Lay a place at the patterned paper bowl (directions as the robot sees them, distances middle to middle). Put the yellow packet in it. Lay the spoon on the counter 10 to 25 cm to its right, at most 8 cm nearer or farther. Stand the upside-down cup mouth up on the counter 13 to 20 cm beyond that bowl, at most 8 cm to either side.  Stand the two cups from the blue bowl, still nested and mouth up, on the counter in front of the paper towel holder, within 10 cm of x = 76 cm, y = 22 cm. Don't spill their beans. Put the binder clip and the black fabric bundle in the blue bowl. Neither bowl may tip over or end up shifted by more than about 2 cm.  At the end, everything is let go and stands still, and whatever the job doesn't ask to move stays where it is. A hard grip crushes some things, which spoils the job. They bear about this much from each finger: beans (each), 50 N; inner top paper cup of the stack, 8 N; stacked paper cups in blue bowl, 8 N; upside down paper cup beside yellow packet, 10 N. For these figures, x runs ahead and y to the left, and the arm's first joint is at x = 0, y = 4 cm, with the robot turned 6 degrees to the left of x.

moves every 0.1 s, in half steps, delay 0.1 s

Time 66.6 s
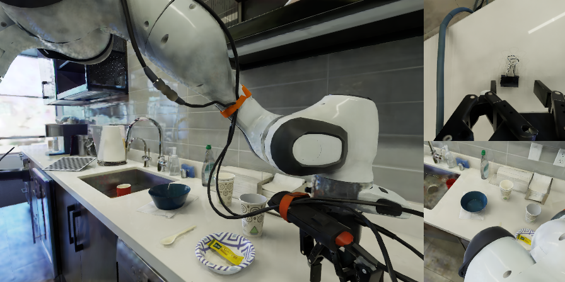C506 R552582337498600501467498594056e449461323

R509554503497508494500
R510534504497506494500
R510518504498506496460
R511512505500506494460
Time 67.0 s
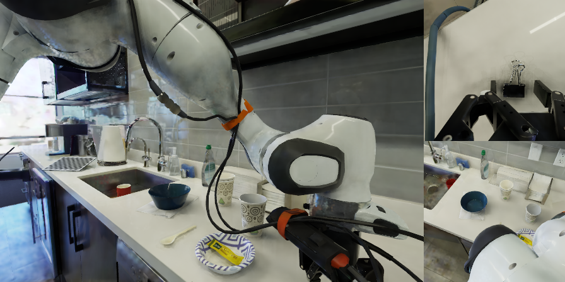C506 R552589337497600500468499595055e451464325

R511510505500506494460
R510510504500506494460
R507510504498504496467
R504510501499504499470
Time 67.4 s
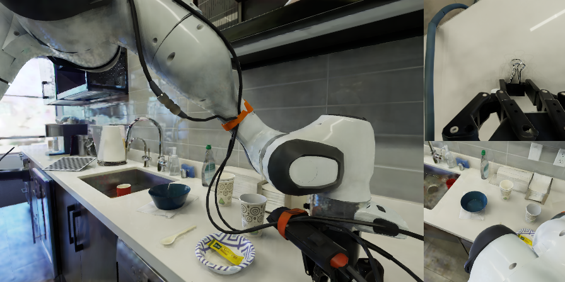C506 R553589337499600501469499595031e451464325

R501512499499502499470
R500510497497500500470
R497510497
R497510497
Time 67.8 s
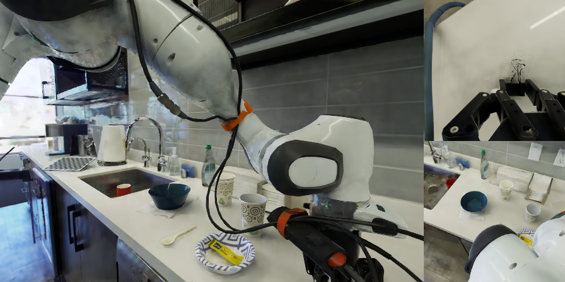C506 R554589338500600501471499596031e451464325

R497510497
R497510497
R497492497
R497472497
R497446497
R497422497
R497406497
R493400499
R490418496
